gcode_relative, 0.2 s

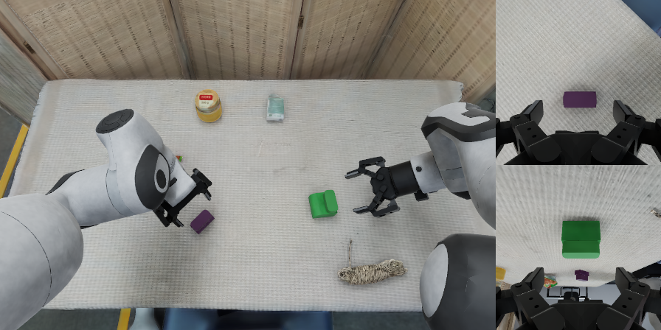R 478 -266 100, -9 78 -62, -99 -12 -1, 85. L 424 137 115, -22 -27 -94, -73 68 -2, 85. Camera 228 -7 866, 39 2 -92, 2 -100 -1

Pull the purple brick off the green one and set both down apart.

T1 G91 G1 X0.0 Y0.0 Z0.0 A0.0 B0.0 C0.0 S84.5
T2 G91 G1 X0.0 Y1.3 Z-0.2 A0.3 B0.2 C-0.1 S84.8
